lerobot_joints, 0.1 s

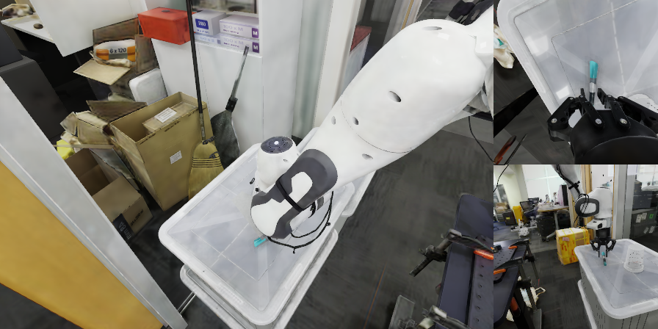R joints 20 57 -14 -105 30 157 95, 596 33 37, -1 0 -100, 92 -39 -1, 39. Camera 389 405 729, 45 -56 -70, -81 -58 -5
{"j1.pos": 19.6, "j2.pos": 56.8, "j3.pos": -14.2, "j4.pos": -104.5, "j5.pos": 30.0, "j6.pos": 157.1, "j7.pos": 95.5, "grip.pos": 43}

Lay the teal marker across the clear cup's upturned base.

{"j1.pos": 19.2, "j2.pos": 60.2, "j3.pos": -13.9, "j4.pos": -101.0, "j5.pos": 30.4, "j6.pos": 157.2, "j7.pos": 96.5, "grip.pos": 43}
